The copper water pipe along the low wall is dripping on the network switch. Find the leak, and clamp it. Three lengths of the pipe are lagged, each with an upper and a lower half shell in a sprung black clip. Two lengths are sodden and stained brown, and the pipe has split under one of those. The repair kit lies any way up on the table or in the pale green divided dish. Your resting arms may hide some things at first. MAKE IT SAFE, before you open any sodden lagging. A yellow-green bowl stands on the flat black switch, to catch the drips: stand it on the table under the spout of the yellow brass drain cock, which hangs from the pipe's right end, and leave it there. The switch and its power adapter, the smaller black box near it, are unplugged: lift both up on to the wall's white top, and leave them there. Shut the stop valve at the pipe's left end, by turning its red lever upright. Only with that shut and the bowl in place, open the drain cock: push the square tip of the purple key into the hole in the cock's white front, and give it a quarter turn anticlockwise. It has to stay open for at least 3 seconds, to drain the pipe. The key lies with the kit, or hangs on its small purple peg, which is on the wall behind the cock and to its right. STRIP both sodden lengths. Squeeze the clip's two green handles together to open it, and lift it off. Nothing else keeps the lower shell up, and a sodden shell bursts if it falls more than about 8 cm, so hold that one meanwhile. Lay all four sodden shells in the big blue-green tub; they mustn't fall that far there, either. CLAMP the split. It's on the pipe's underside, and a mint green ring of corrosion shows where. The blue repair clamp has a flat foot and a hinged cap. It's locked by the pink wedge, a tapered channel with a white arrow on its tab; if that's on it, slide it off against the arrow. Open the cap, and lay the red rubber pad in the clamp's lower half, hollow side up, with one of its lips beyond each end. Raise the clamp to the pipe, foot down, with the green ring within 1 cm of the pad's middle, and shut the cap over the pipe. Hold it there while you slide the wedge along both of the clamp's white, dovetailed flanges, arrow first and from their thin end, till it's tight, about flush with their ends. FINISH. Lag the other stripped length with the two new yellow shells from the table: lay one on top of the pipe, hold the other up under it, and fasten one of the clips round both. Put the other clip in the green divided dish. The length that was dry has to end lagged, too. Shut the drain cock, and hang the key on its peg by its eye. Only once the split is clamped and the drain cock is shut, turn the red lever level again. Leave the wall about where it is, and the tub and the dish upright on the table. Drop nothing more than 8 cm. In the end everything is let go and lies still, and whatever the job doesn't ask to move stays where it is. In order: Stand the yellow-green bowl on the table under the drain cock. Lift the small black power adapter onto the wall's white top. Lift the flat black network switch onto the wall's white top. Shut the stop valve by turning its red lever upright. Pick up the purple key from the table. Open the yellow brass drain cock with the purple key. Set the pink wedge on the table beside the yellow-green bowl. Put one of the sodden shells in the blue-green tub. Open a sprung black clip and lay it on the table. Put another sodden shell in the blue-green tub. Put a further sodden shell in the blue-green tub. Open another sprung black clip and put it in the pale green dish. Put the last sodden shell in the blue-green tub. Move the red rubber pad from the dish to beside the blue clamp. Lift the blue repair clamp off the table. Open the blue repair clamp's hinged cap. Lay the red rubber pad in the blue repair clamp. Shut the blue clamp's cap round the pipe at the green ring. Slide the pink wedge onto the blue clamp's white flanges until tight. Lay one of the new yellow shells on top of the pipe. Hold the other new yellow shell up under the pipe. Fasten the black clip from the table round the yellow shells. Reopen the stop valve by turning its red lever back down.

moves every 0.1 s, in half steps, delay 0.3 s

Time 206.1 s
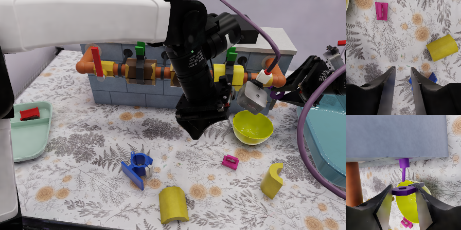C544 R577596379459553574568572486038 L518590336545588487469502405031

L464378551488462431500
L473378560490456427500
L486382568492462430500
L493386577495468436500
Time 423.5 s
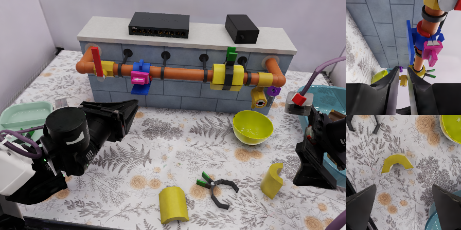C544 R572603323449582527546500589092 L481590356526507596501400507015

R465508496496490519500
R469508492494492521500
R468508488492492521500
R468508486490494521500
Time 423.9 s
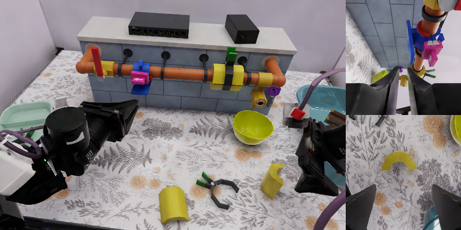C544 R572606323447582523536497593092 L481590356526507596501400507015

R472506487490496519500
R477500491494498515500
R483498492495498511500
R489496493497498506500
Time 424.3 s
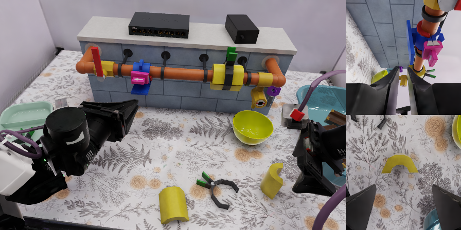C544 R571607323445581522534498594092 L481590356526507596501400507015

R493498493
R497500494
hold
hold
